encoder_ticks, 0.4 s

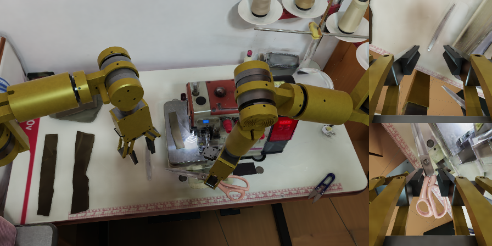R joints -18 87 24 -84 62 104 32, 329 -62 137, 12 12 -99, 82 -57 3, 25. L joints 1 85 4 -65 -95 86 -104, 427 123 111, -6 -4 -100, 48 -88 0, 45. Camera 9 48 986, 50 -5 -86, -11 -99 0
1845,3038,2322,1087,2754,3236,2412,25,2057,3019,2097,1311,966,3027,868,45

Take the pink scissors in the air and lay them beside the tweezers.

1833,3256,2369,1368,2594,3186,2501,0,2012,2964,2060,1118,954,3052,478,46
